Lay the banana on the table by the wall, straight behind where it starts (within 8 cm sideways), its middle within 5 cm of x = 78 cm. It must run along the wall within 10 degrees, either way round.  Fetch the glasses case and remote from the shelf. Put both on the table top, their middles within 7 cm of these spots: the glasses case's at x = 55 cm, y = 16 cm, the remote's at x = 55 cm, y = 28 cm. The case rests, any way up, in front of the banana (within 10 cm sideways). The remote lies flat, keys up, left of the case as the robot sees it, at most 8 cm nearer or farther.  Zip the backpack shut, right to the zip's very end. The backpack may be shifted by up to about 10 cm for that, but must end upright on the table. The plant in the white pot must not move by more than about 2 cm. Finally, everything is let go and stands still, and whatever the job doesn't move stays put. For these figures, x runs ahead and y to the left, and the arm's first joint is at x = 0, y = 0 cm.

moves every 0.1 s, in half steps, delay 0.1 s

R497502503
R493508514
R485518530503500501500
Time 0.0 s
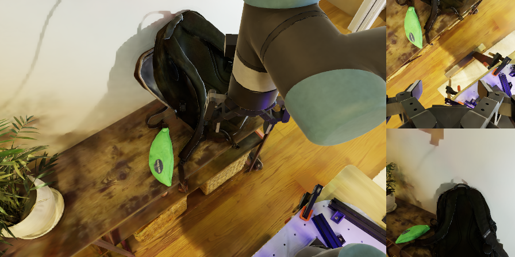C560 R526615320500600498600500498085

R474532550505500502500
R463546570507498506500
R451564588509498507500
R440582604509498507500
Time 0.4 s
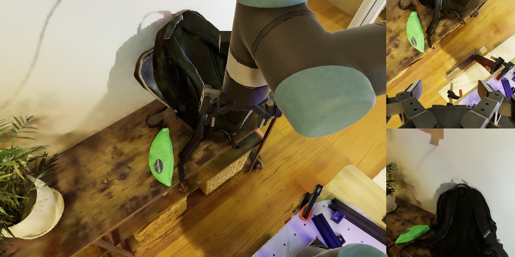C560 R524618325499600500600501498085

R429600615512498508500
R421616621513496510500
R415632621514496512500
R409646619515496511500
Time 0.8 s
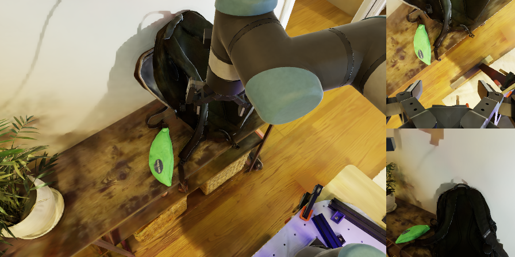C560 R516628339496600505600505500085

R405660614516496513500
R404670606516496513500
R403680593516496513500
R406686579517494514500
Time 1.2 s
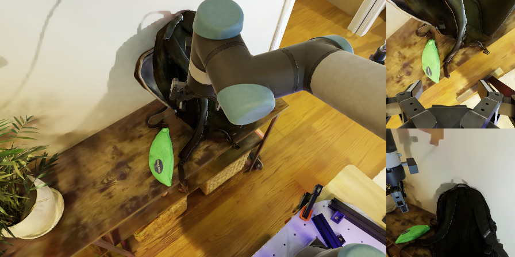C560 R505645354490599512600510502085

R408690565517494514500
R414690548515494515500
R420688532515494515500
R426682516515494515500
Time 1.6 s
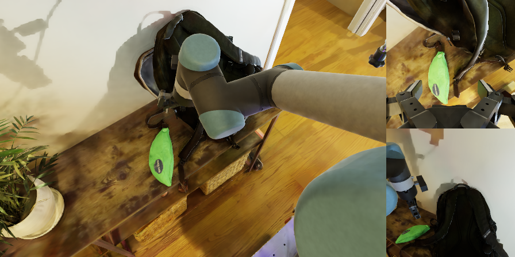C560 R493667363484597519599515505085

R435674501514494513500
R443664489513494514500
R450652480512496512500
R460638472510496513500
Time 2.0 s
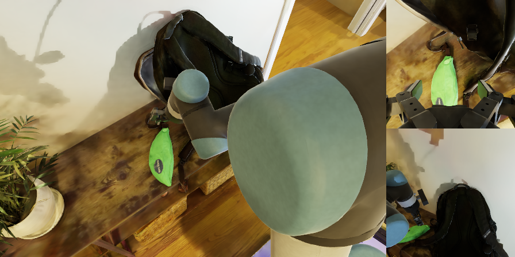C560 R485687365478594525597521509085

R466622467509496511500
R474606463508496509500
R479588466508496508500
R485570469505498507500
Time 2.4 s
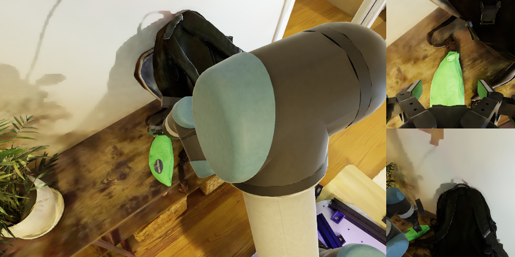C560 R480702363472592529596525511085

R491552473504498505500
R496534480
R498522486
R500514489
